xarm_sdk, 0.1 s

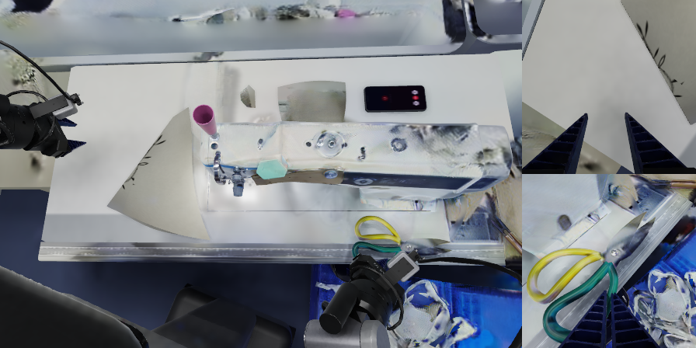R 293 -356 48, 63 -30 -72, -44 -90 0, 8. L 322 430 120, 37 -10 -93, -64 -75 -17, 50. Camera 207 -139 861, 22 15 -96, 35 -93 -7
right.set_servo_cartesian([293.1, -355.6, 48.2, -179.6, -44.0, -26.5])
right.set_gripper_position(63)
left.set_servo_cartesian([321.5, 429.7, 119.7, -169.5, -19.8, -44.4])
left.set_gripper_position(410)

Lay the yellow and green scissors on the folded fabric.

right.set_servo_cartesian([293.2, -356.0, 48.4, -179.7, -44.1, -26.5])
right.set_gripper_position(0)
left.set_servo_cartesian([321.6, 432.3, 119.5, -169.5, -19.8, -43.5])
left.set_gripper_position(413)
